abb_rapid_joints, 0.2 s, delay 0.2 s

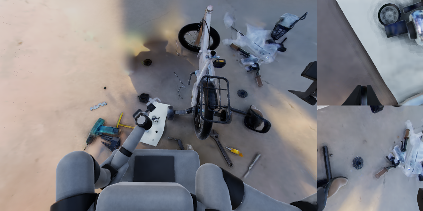R joints 41 79 92 -105 22 12 -83, 380 -531 532, 69 11 -71, 67 -44 59, 89. L joints 11 10 -32 -111 -68 75 -62, 402 79 60, 22 -7 -97, -69 -72 -10, 6. Camera 89 -34 933, 43 1 -90, 0 -100 -1
T_ROB_R: MoveAbsJ [41.0,79.0,92.0,-104.6,21.6,11.6,-83.0], vmax, fine, tool0;
T_ROB_R: g_MoveTo 89.2;
T_ROB_L: MoveAbsJ [11.4,10.0,-31.6,-110.6,-67.8,74.8,-62.0], vmax, fine, tool0;
T_ROB_L: g_MoveTo 5.7;

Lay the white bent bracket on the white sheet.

T_ROB_L: MoveAbsJ [10.2,11.0,-39.9,-109.1,-69.2,69.8,-63.7], vmax, fine, tool0;
T_ROB_L: g_MoveTo 0.0;
